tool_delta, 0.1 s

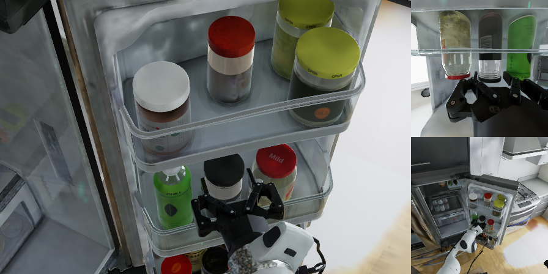R 33 871 511, -23 23 95, -97 -1 -23, 75. Camera 1329, 0 83 56, 100 0 0

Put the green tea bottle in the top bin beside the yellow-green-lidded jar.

R509521449504502500499
